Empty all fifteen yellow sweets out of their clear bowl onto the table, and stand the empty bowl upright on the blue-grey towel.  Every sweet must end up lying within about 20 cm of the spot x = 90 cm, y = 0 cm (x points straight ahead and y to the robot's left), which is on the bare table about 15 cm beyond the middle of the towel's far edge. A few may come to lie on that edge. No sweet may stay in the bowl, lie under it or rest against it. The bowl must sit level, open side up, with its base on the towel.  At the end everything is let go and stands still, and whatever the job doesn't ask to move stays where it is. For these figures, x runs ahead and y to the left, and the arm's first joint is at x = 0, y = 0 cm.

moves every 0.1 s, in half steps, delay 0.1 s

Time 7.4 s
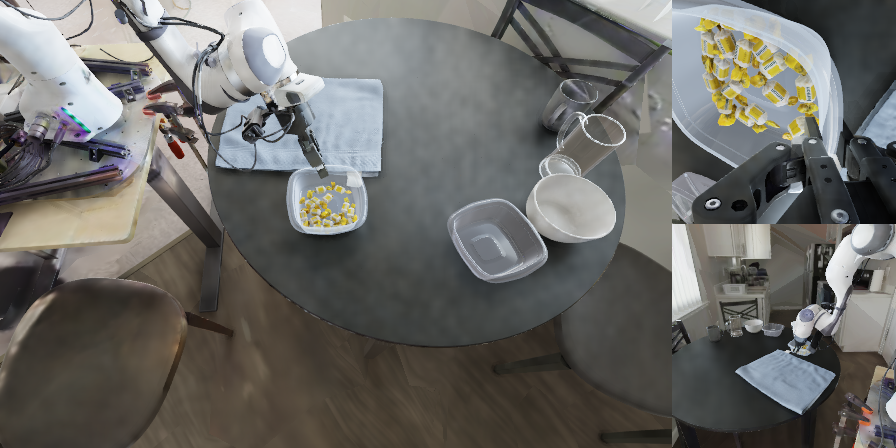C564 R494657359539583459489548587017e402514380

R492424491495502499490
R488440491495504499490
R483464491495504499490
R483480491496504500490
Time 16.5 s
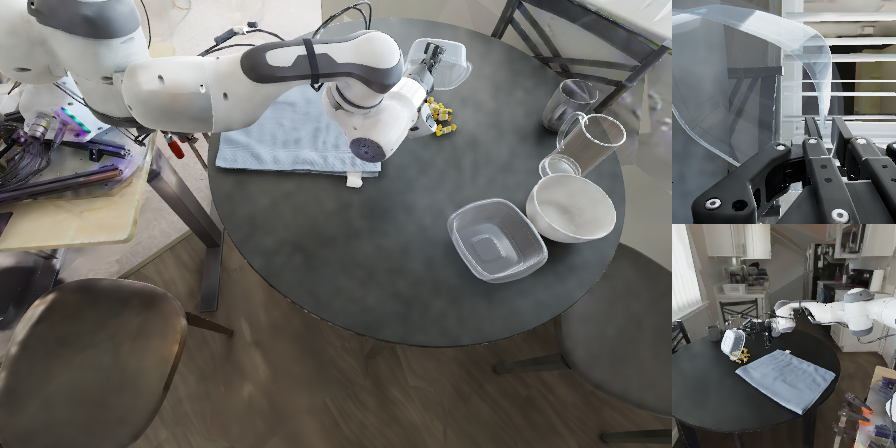C564 R561620419553503585501400503017e414582358

hold
R502490508492500502490
R504482519484500505490
R503468537470500508490
R502458552456502512490e516378512
R496458560447502512490e515354519
R488460560441502513490
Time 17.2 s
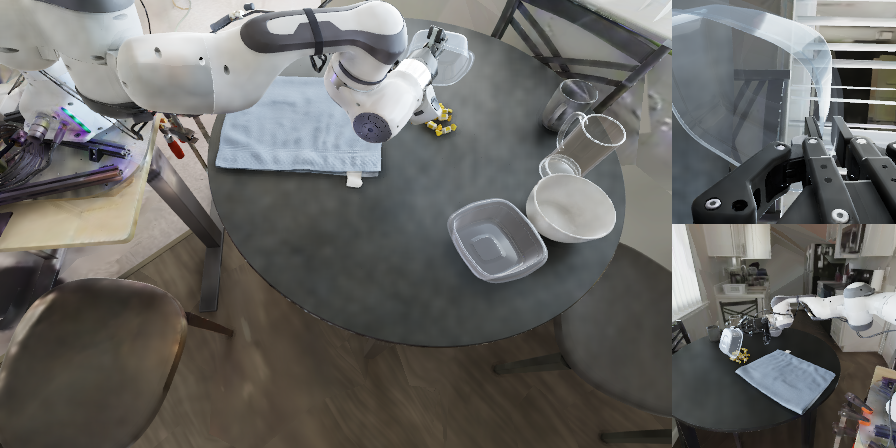C564 R562616425552513584503401514017e415574359

R477472552439502514490
R466482545439502514490
R453500539441504513490
R445512537441502513490
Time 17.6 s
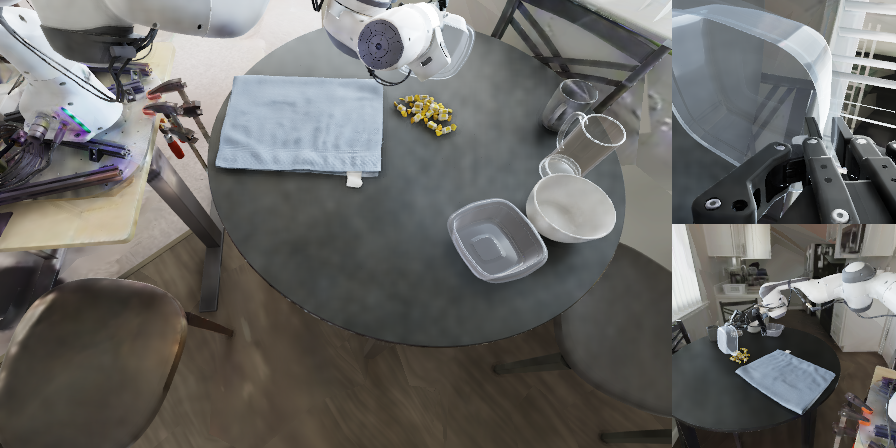C564 R561610434551538577508408539017e417554365

R437522534439502514490
R431528533439502514490
R424532532440502512490
R419534531440502512490
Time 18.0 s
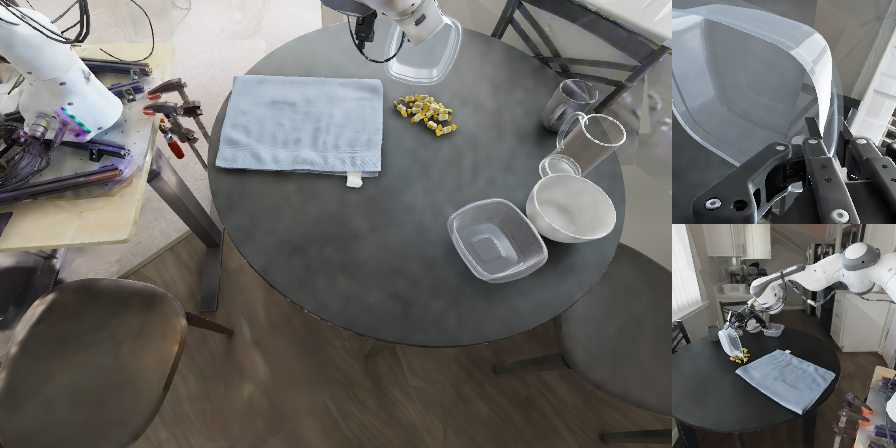C564 R556612439548558566513421560017e417538373

R409534527442500511490
R404532526442500511490
R397532522443500510490
R392534521443498510490
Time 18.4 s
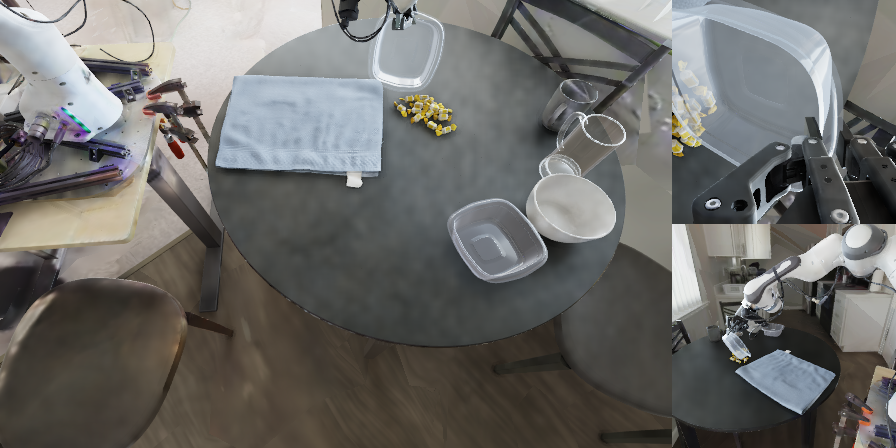C564 R545615442544579544519444581017e413523390

R385540518443498510490
R380546516444496511490
R376552514445496513490
R371560512446494515490
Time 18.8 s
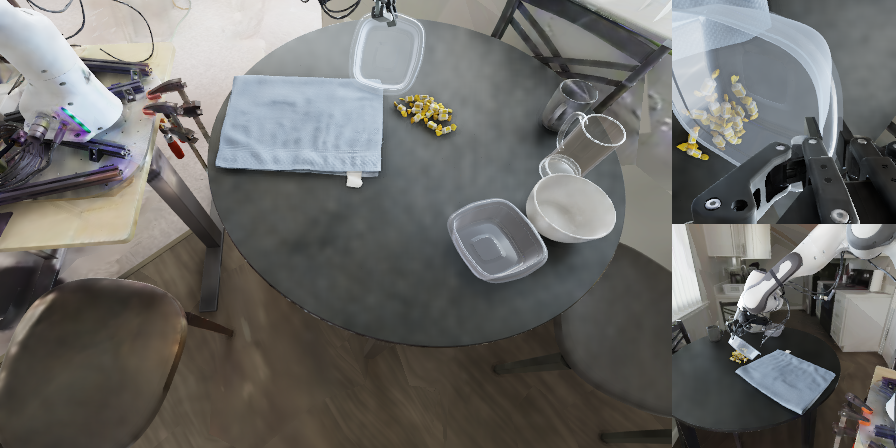C564 R534618443541589519522470593017e406512404

R396552512461494513490
R397558509461494513490
R394564501458492515490
R408562505464492514490
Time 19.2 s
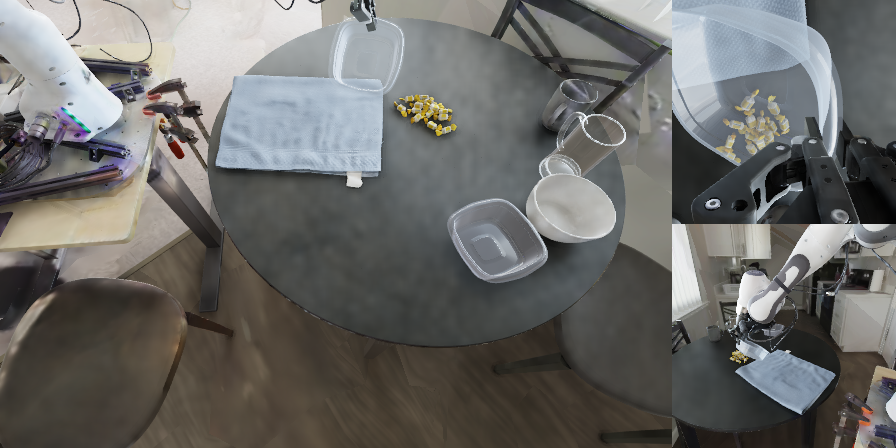C564 R522621442537593500525490596017e400507414

R403568508464490514490
R399572505460490514490
R410568504464490514490
R408574505462490515490
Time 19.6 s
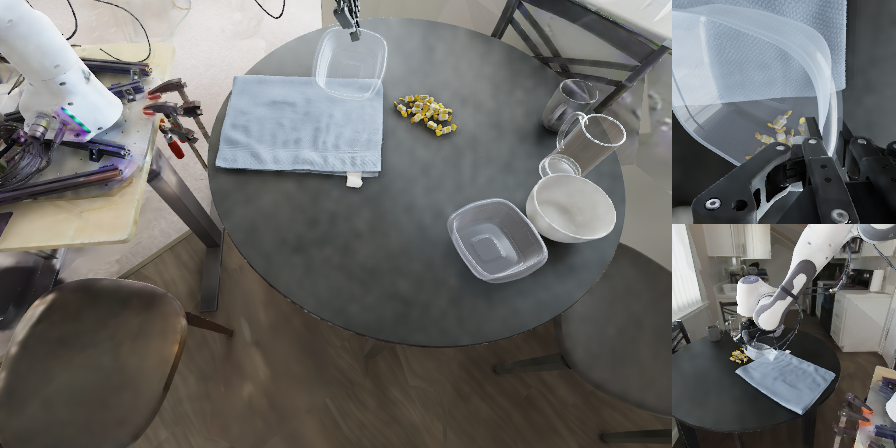C564 R514626439534593485526506596017e397506419

R405580500458490515490
R414576499462490515490
R417588500462490515490
R425594497462488515490
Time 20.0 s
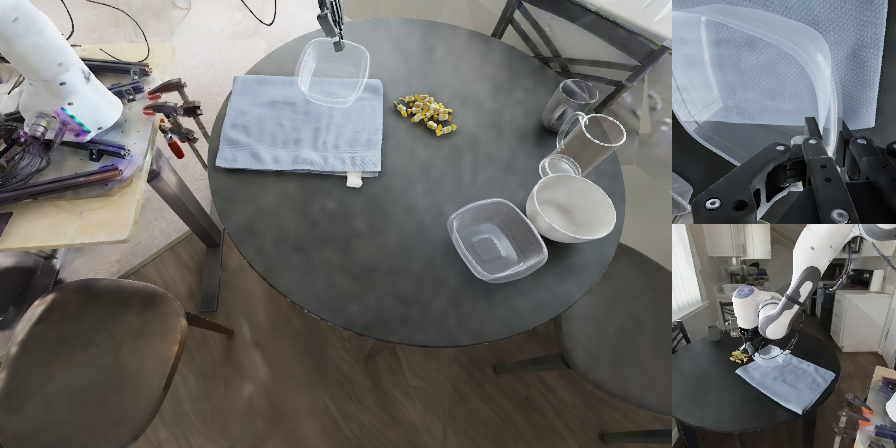C564 R503632437528590467526526593017e395506424

R431598496461488513490e517540562
R442600499468488512490e522544559
R452594505474488511490
R462586506480488509490
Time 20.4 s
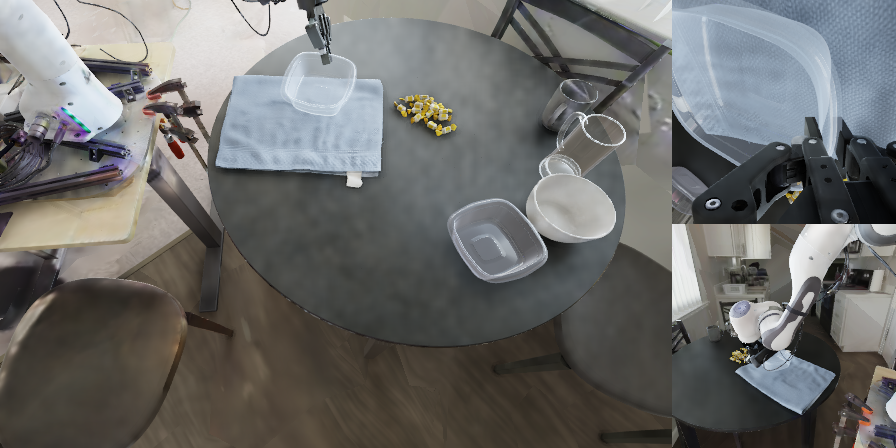C564 R495640434525586455525539588017e395508430

R468576505484488509490
R473568506486488508490
R475562510486486508490
R475560512488486507490
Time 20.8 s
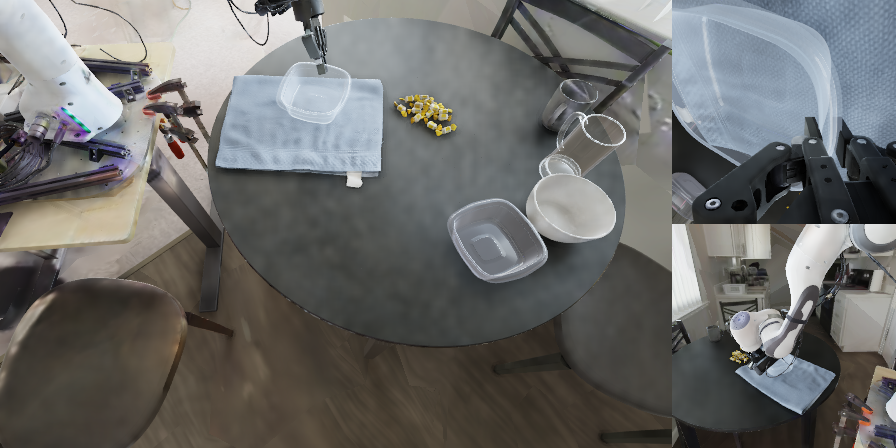C564 R493646433523584451525544586017e397511433

R476560514488486507490
R474562515489488509490
R476560514489488509490
R478554515491488508490
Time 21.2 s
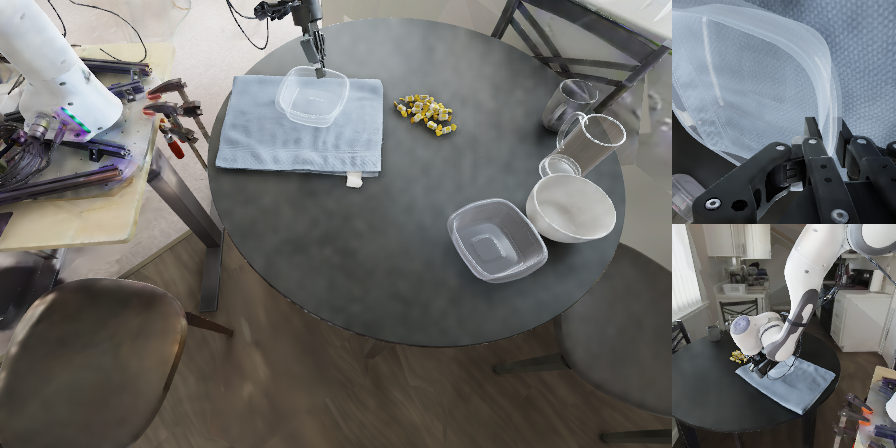C564 R492649432523583449525545586017e397512434

R481548515491486508490
R482544517491486508490
R482542517492486507490
R482542517492486507490
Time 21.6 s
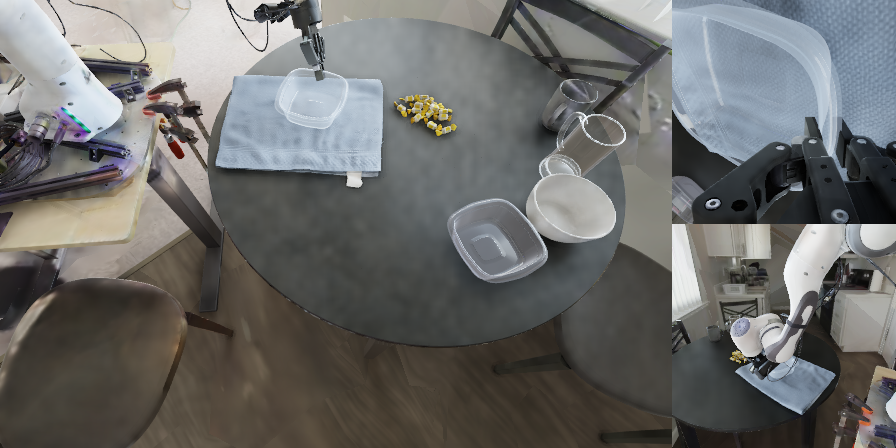C564 R491650432523583449524546585017e398513435

R484540516492490507490
R489530513496494505490
R495516507
R502502503
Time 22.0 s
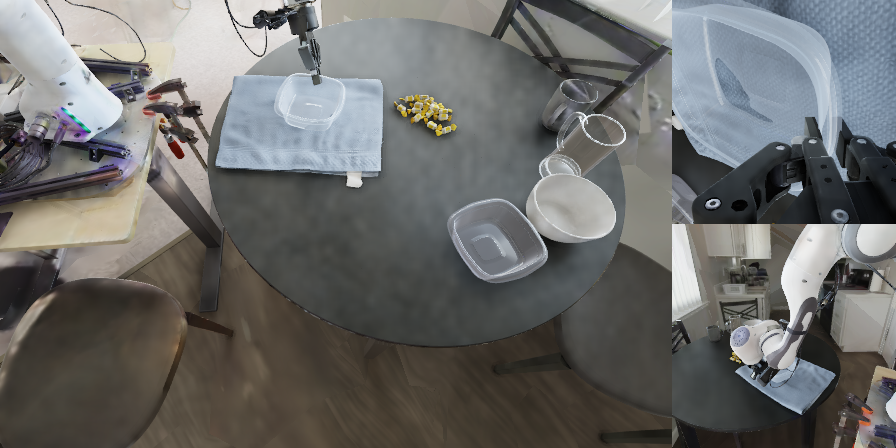C564 R489655434523581447518550584017e399516437

R501500502
hold
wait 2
R500500500502500499528
R498500501502500499528
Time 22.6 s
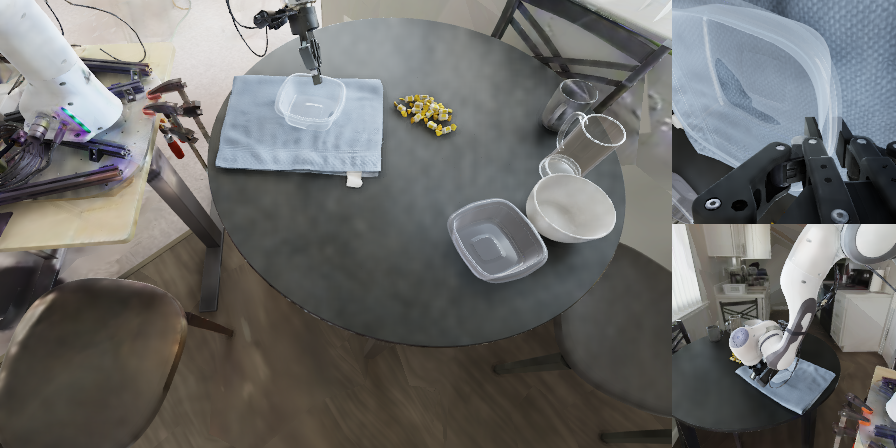C564 R489655434523581446518551584017e399516437

R498500501502500499527
R500500500503498501517
R499500498501498502508
hold
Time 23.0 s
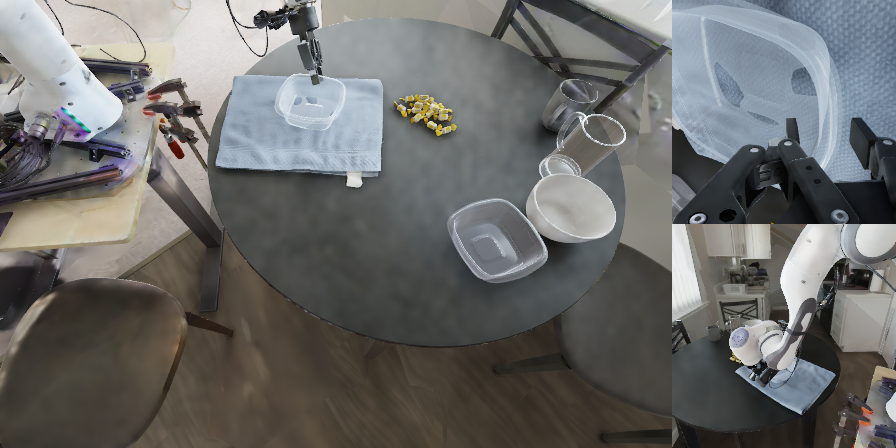C564 R489655434523581447519550585045e400516437

hold
hold
hold
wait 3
R491472517
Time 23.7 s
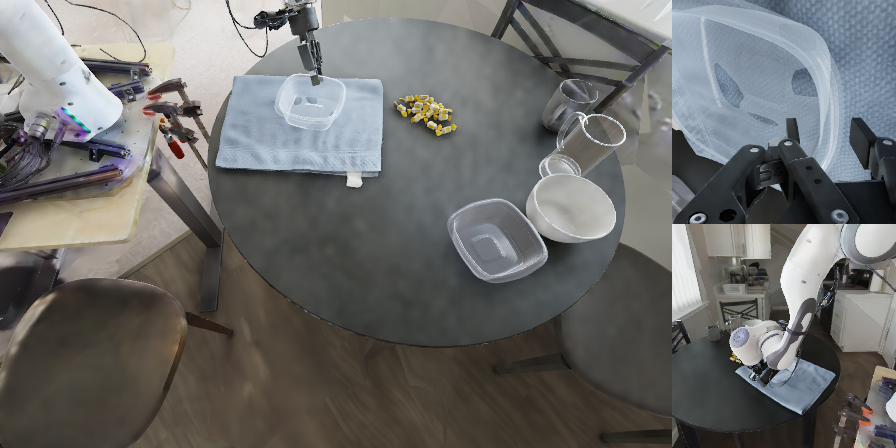C564 R489655434523581447518550585044e399516437

R484448532
R478404545500500500526
R469368550498502501526
R463344547498504501540
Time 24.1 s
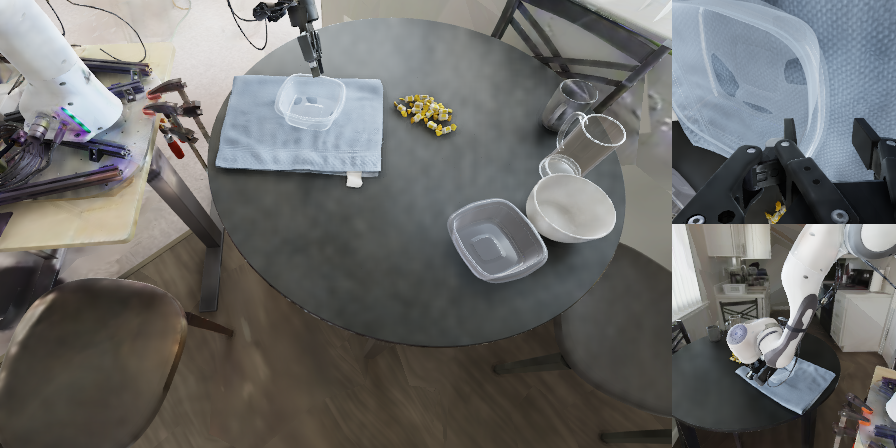C564 R490652438525582448517549586048e398514436

R456334544498504501533
R459378526498504504523
R464428509499506505513
R470474496499506505500
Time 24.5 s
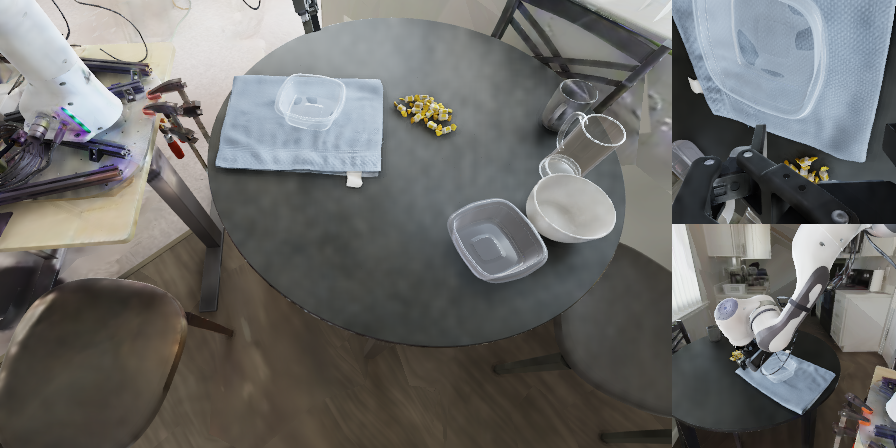C564 R488630446527581448517549586087e388504432

R476498491497506506500
R480504493497506506500
R484502496498506504500
R490498499
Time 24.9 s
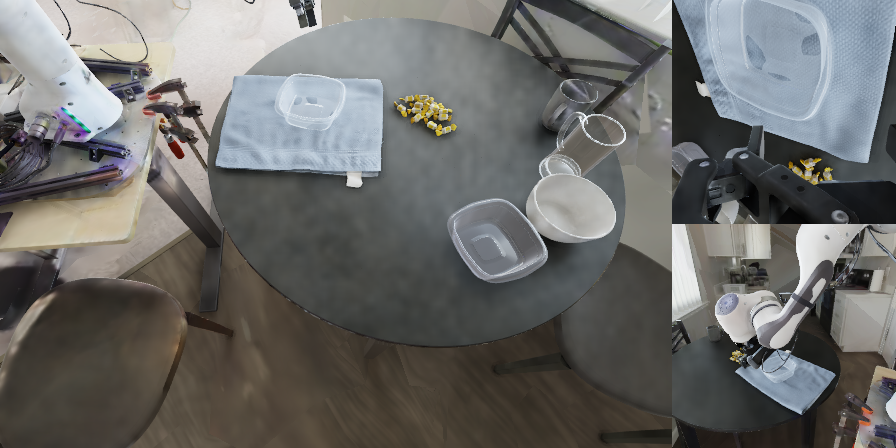C564 R485627445525582448518549585090e386502431

R494498501
hold
hold
R504496500
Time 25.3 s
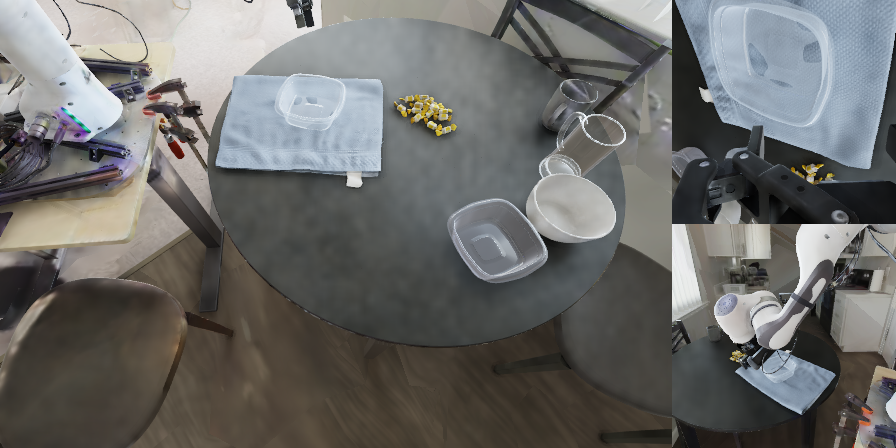C564 R484627445523582447518550585090e385502431

R504496500
R504498500
R503498501
hold
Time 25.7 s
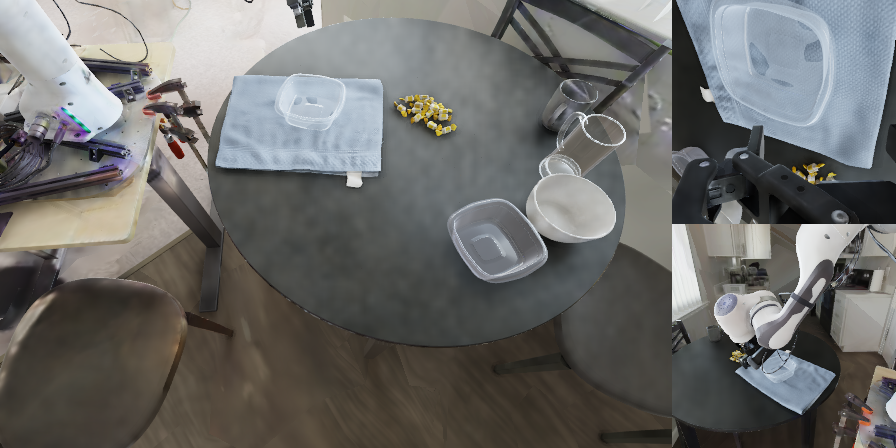C564 R484627445523582447519550585090e385502431

hold
hold
hold
hold
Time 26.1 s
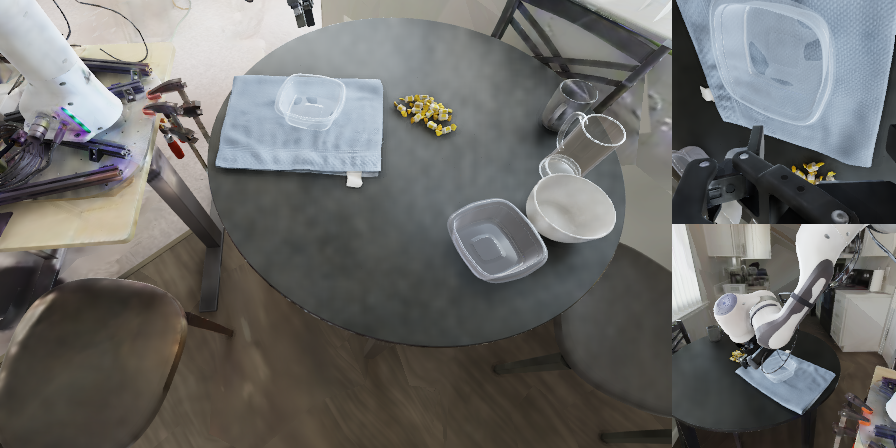C564 R484626445524582447519550585090e385502431

hold
hold
hold
hold
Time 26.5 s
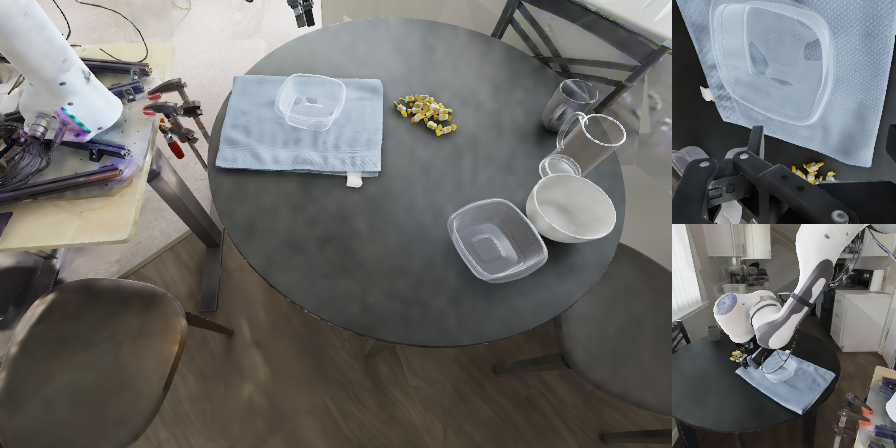C564 R484626445524582447519550585090e385502431

hold
hold
hold
hold
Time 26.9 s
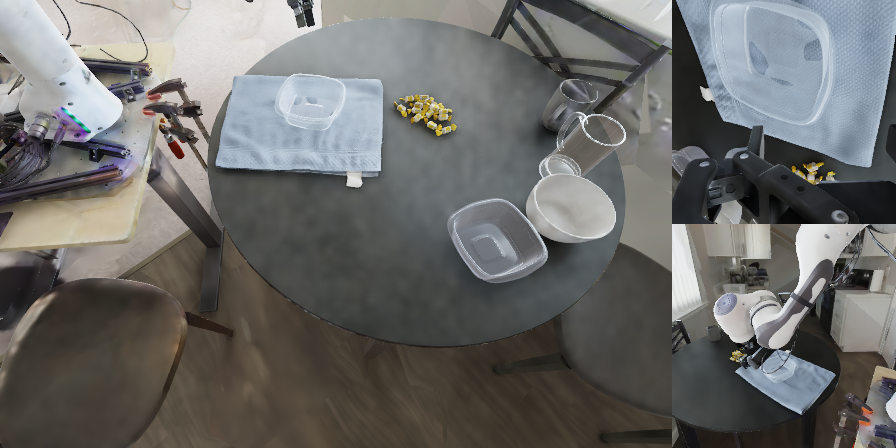C564 R484626445524582447519550585090e385502431

done
